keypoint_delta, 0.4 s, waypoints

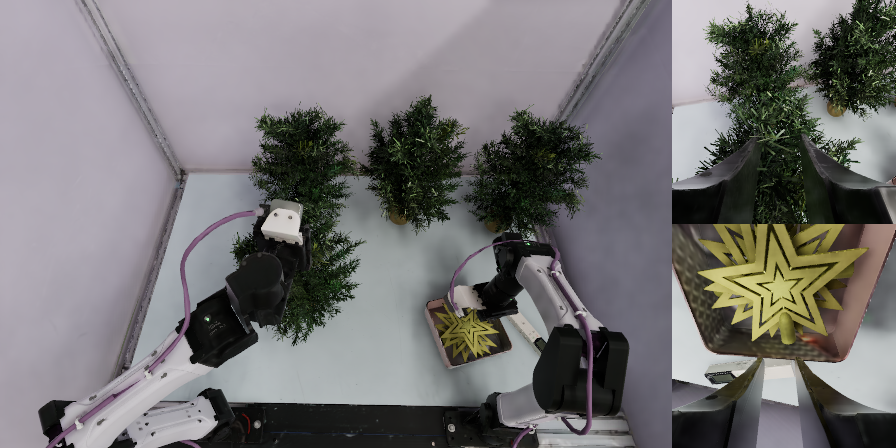R 368 890 325, -18 98 -12, -27 7 96, 30. L -76 569 367, 18 6 98, 98 3 -18, 35. Camera 980, -1 84 55, 100 1 0

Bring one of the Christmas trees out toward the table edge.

R488543491541510521526503526 L492480481497514500507513499
